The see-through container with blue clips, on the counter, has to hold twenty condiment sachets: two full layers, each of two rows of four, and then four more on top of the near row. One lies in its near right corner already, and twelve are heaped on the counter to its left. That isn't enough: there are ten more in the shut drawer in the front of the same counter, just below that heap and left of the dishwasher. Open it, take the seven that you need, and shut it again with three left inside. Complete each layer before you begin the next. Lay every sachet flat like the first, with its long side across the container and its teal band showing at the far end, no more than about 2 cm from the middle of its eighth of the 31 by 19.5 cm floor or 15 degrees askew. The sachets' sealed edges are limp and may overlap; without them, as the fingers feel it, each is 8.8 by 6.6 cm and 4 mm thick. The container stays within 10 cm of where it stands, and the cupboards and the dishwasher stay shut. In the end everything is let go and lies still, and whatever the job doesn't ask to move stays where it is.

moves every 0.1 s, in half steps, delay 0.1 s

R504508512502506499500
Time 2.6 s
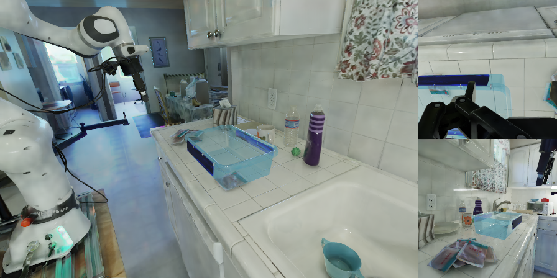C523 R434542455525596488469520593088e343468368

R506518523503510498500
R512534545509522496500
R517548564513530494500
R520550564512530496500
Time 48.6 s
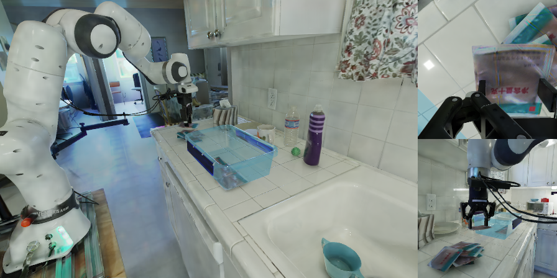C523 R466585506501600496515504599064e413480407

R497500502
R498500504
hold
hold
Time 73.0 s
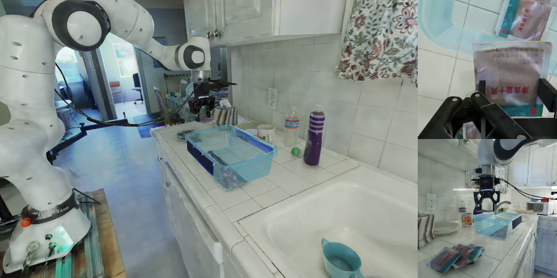C523 R488572480498600496423496436064e414475395

R521500425490554492490
R521500425492554491490
R522500426493554490490
R522500426493556490490
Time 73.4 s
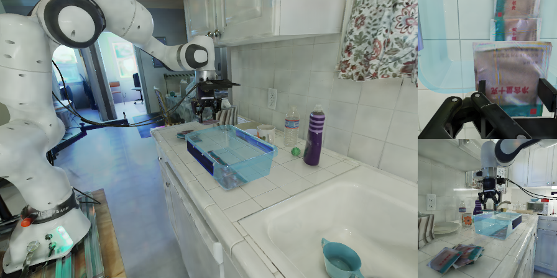C523 R494571471500600493408497460064e413474393

R522502429493556490490
R522502429493556490490
R523502431495554489490
R523502431495554489490
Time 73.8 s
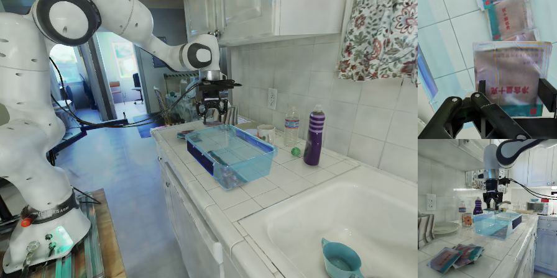C523 R499571463501600491401500487064e412474392

R522504429494554487490
R522504429494554487490
R522504429494554487490
R523504428494554487490
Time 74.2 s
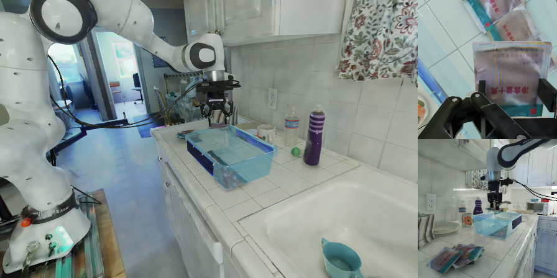C523 R505571455503599490401505516064e411473391

R525504427494554487490
R525504427493552486490
R525504427493552486490
R525504427493552486490
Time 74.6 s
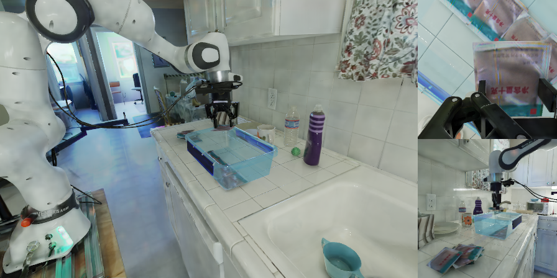C523 R510571447505599489410509543064e411473389

R526504426491552484490
R526504426491552484490
R526506426491552484490
R526510426491552484490
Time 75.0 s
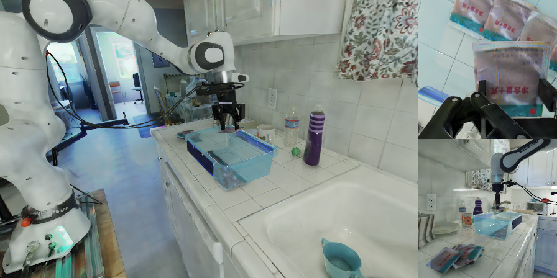C523 R516571438507599487426514566064e411473388

R528514427493552486490
R530528431493548486490
R534540433494546487490
R535566444493530493490
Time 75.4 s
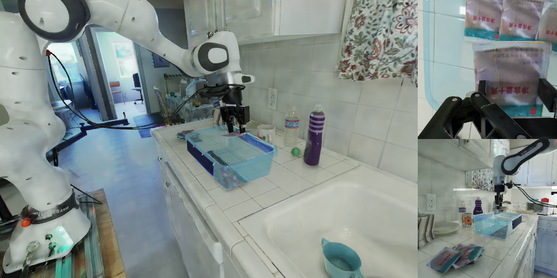C523 R522572430510598484448519583064e413473387

R534586454491516497490
R535600463491506501490
R529582475491502501490
R531580481493502500490
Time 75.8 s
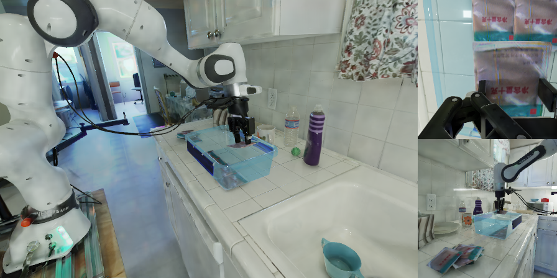C523 R526582424510598482457520588064e417476387

R533578484493500500490
R533578484493500500490
R530574487492500503490
R524556488494500502490
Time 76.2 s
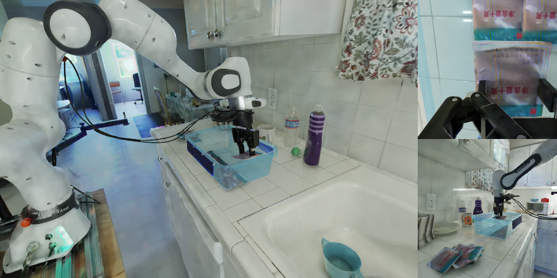C523 R530592422509598482457520588064e424481387

R520546491493498500490
R518540490492498498490
R513538491492498498490
R510536490493498500490
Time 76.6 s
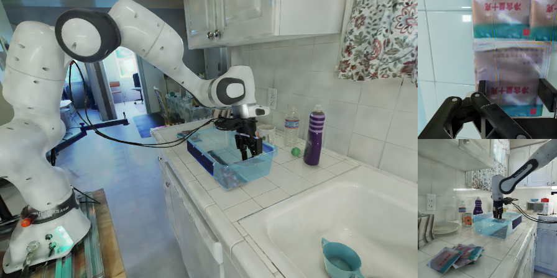C523 R532599421508598481457520588064e428484388

R510534490493498500490
R510532490494498499490
R510530490494498499490
R508530490494498499490
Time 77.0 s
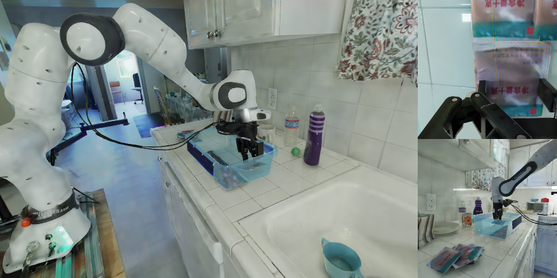C523 R533602421508598482457520588064e429486388

R508528490492498498490
R506522491492498498490
R505518494493498500490
R504514495493498500490
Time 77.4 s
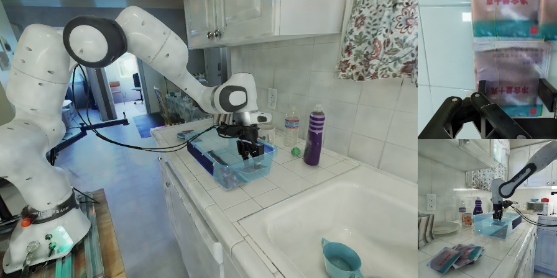C523 R533604421508598481457520588064e431487388

R503512493494498499490
R502510492493498500490
R502510492493498500490
R501510494
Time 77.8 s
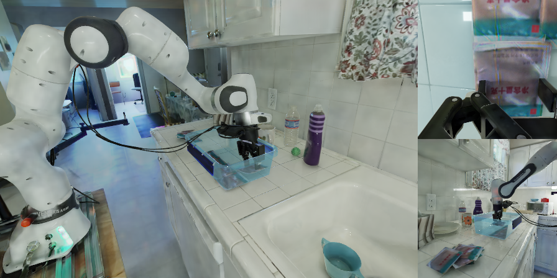C523 R534605420508598481457521588064e431487388

R499508498
R497504499
hold
R497496499
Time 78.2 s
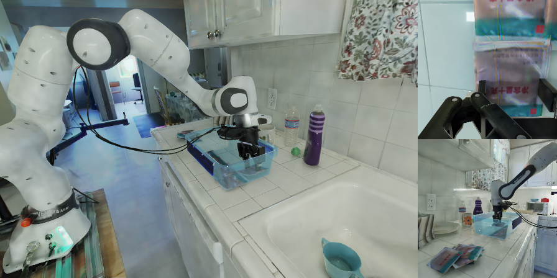C523 R534606420509597479456523587064e432488388

R497496499
hold
hold
hold
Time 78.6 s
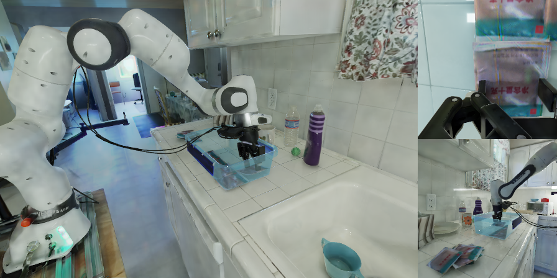C523 R534606420508597478456523587064e432488388

hold
hold
R499500498502500499514
R499500498502500499507
R499500498502500499507
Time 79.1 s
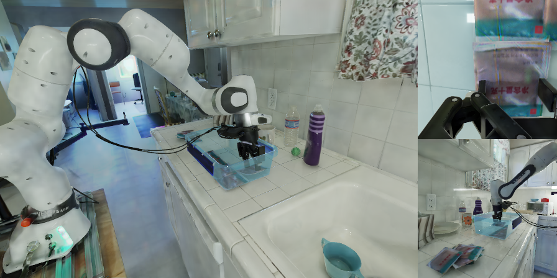C523 R534606420508597478456523587068e432488388

hold
hold
hold
hold
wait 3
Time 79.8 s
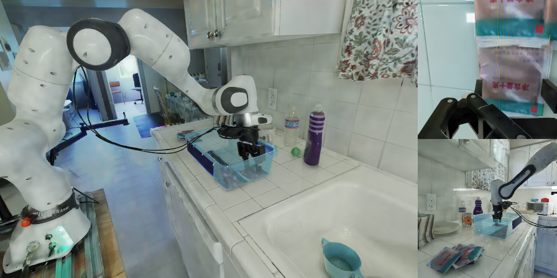C523 R534606420508597479457523587071e432488388

hold
R494482502
R491464504
R478424508
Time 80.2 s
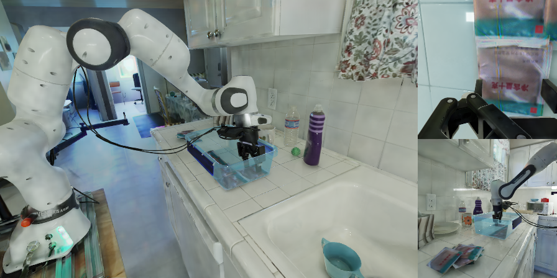C523 R534606420509597479456523587071e431488388

R464388511
R446360510500502500500
R433346512
R422362525502494503517
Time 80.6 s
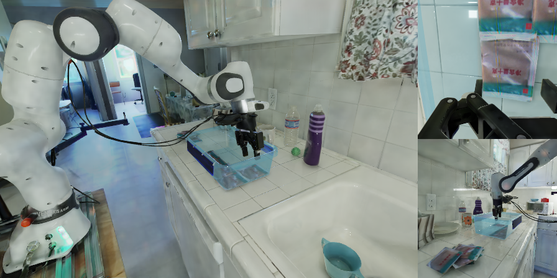C523 R533591422512597479457524587071e425482388

R417382538501488504517
R420424550498472508514
R427454556496460512505
R434480560493452515500
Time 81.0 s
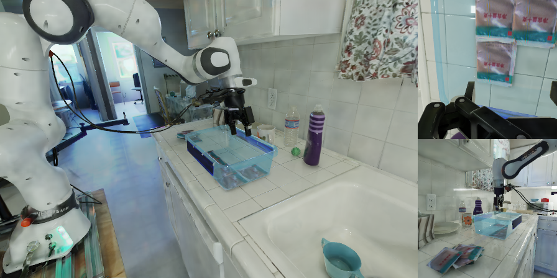C523 R524573428515597479451526583088e413474388

R441494565491448516500
R446498566491448516500
R449496567490446514500
R452492565487446514500
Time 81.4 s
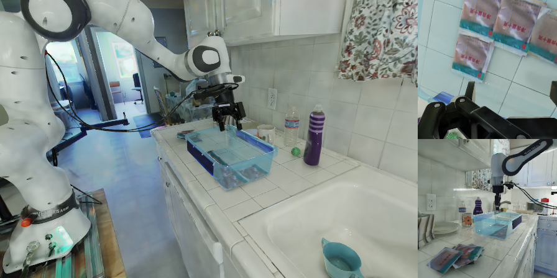C523 R516573439515597479430525567088e410472389

R456490562486444512500
R457490561486444512500
R459490560486444512500
R460492562485446513500
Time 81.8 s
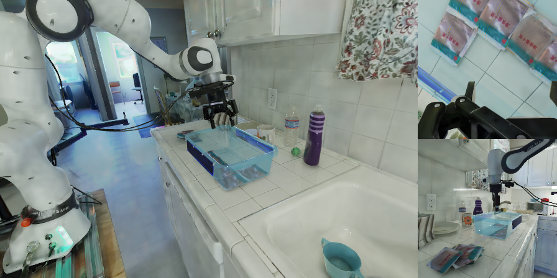C523 R509573450516596479414525544088e409472392

R461492563484446511500
R463492567484446511500
R467494569485444513500
R468496570485446513500
